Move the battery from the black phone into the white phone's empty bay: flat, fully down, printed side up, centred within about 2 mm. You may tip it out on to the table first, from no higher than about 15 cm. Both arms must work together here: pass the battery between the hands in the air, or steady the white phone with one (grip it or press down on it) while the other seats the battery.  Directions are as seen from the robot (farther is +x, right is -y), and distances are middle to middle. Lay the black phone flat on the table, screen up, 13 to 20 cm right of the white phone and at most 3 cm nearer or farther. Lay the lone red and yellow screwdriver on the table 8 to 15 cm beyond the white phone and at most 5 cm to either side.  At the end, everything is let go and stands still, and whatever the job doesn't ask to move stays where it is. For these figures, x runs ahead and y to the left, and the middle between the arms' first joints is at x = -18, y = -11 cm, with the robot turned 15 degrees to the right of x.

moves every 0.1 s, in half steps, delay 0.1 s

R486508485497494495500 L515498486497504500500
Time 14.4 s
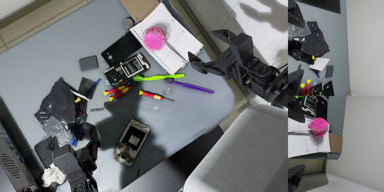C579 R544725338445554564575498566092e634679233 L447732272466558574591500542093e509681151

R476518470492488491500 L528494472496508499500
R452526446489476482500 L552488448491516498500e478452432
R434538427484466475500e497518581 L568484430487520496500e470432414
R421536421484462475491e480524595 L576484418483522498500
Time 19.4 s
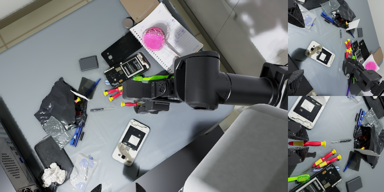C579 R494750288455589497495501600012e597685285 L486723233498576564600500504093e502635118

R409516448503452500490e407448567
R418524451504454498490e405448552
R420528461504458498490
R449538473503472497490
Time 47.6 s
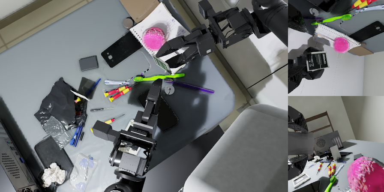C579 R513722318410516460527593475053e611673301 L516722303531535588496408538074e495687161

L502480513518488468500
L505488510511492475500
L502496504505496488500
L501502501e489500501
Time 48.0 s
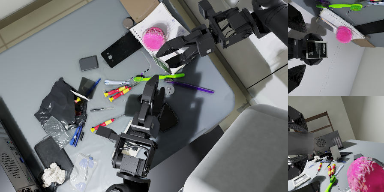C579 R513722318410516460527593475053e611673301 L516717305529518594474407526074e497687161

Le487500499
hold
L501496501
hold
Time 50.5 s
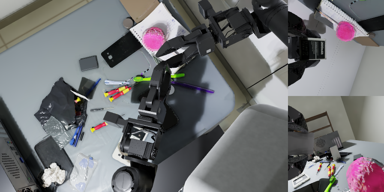C579 R513722318410516460527593475053e611673301 L520718316529517594473407525054e492690171

L499500501500500500482
L499500501500500500482
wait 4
R500502497500500500522
R500502497500500500522
R500500500500500500518
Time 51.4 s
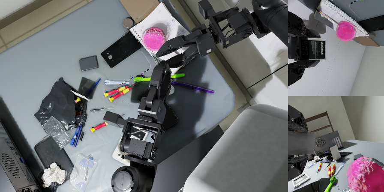C579 R513722318410516460527593475055e611673301 L520718316529517594473407525054e491690171

R497496506499502501507
R497498506
hold
hold
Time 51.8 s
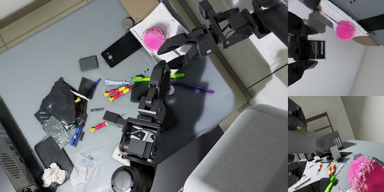C579 R513722318410515460527593474074e611673301 L520718316529516594473407524054e491690171

hold
R513498506 L496504486500506508490
R526496513 L489506474499514516490
R551488530 L472512451500526530490
R565478545e525454538 L458514439501532541490
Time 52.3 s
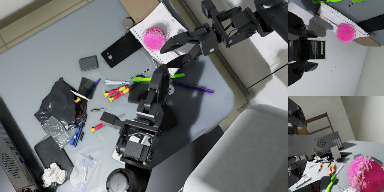C579 R515721319409515460526593474074e611672302 L520719313532518593478406526054e488689170

R554476548e519452539 L451522435500536548490
R540486536 L457520434498538547490
R518492516 L458522439498536547490
R508496509 L464522444500536548490
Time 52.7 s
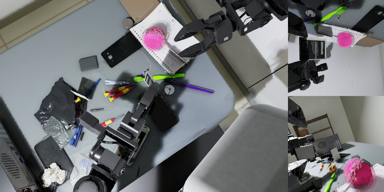C579 R526717327409515460526593474074e614664308 L512724299549533581518406527054e467681166

L469524445498538547490
Re509484511 L469524445500538545490
Re511482512 L469524445500538545490
R507508495 L471524445500538545490
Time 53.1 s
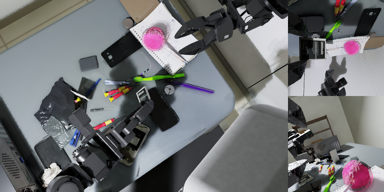C579 R525716328409514461525593474074e615663309 L507729288555548568550416520054e454673166

L470524446500538545490e465470509
R497496503 L471524445500538545490
L469520448500536545490
Re506482511 L470522446500538545490
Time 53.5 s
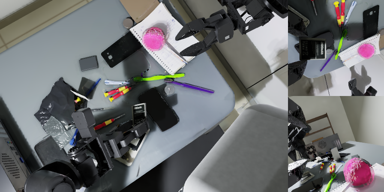C579 R526717327410515460527593474074e615662310 L501735275552569551580440500054e446666168

Re508482512 L471522445500538545490
R504506496 L471522445498538544490
L473522443498538544490
L473522446500538545490
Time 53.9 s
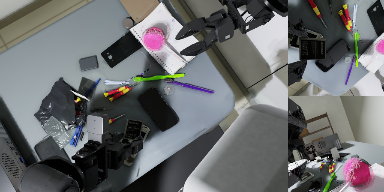C579 R526717327410516460527593475074e616660311 L495740265541582539591464480054e442661170

L476524446500536543490
L479526449498536541490
Re505484510 L485536463499526528490
Re505484510 L497540479499516516490
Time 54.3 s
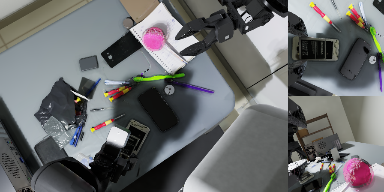C579 R526717328409515460526593474074e616660311 L489747254520593530589495455054e440660172

R505504497 L501538484499506507490
L501532493
L500518497
L500508497
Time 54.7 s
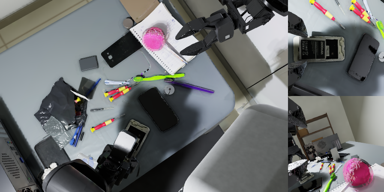C579 R526717327410515460527593474074e616658312 L488753252517594529587500451054e441661172

hold
hold
hold
hold
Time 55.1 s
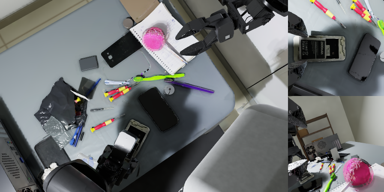C579 R526717328410515460527593474074e616658313 L489754251517594529587500451054e441661173

hold
L505502507
L508506515
L510508525
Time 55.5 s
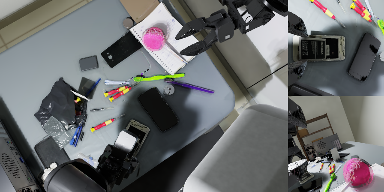C579 R526717328410515460527593474074e617658313 L489754252517594529587499451054e442662173

L510510528
L511508526
L508506518
L504506514
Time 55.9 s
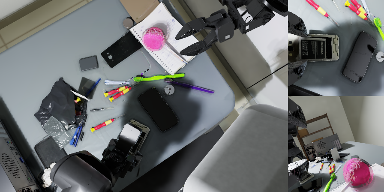C579 R526717328410515460527593474074e617658313 L492756257517594529587499451054e444667177

L502508513
L502508513e498500517
L502506510e495498514
L500506508
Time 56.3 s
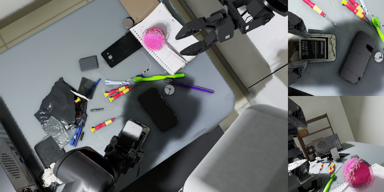C579 R526717328410515460527593474074e617658313 L493758259517594529587499451054e444668180

L502506507
L502504507
L500502506
hold
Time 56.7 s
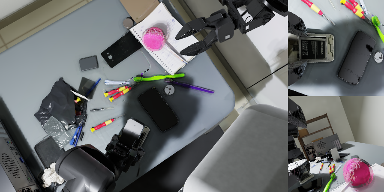C579 R526717328410515460527593474074e617658313 L494759260517594529587499451054e445668182

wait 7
L497500500
L496500502
hold
hold
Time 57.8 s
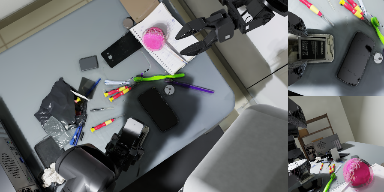C579 R526717328410515460527593474074e617658313 L493759261516594529587500451054e445669182

L501500499499502499514
L501500499499502499510
L500500500500500500508
hold
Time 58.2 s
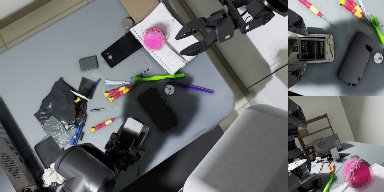C579 R526717328410515460527593474074e617658313 L493759261517594529587500450061e444668182

hold
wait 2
L501488499
L501476499
L497446497500500500513
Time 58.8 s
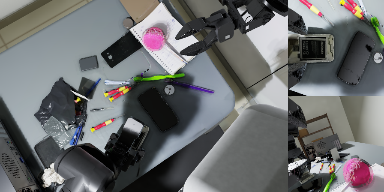C579 R526717328410515460527593474074e617658313 L493758260517594529587499451063e444668182

L496424496500500500513
L492428503504500501510e479476503
L492446503e476472506
L492474500
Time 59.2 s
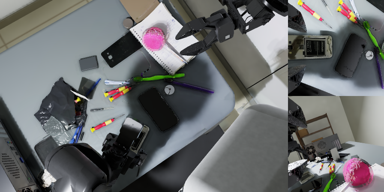C579 R526717328410515460527593474074e617658313 L493745259517594529587499451075e442665182

L497492503
hold
hold
hold
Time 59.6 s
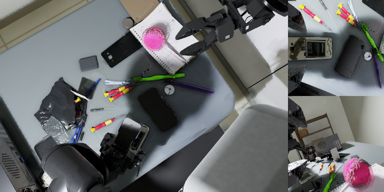C579 R526717328410515460527593474074e617658313 L492743259517594529587500451075e440664182

hold
hold
hold
hold
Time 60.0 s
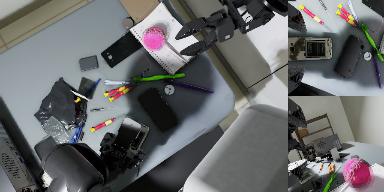C579 R526717328410515460527593474074e617658313 L492743259517594529587500451075e440664182

hold
hold
hold
hold
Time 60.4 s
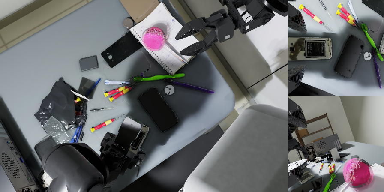C579 R526717328410515460527593474074e617658313 L492743259517594529587500451075e440664182

hold
hold
hold
hold
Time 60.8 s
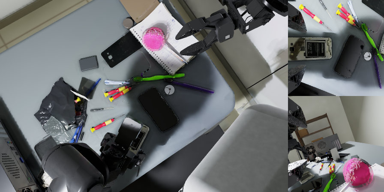C579 R526717328410515460527593474074e617658313 L492743259517594529587500451075e440664182

done
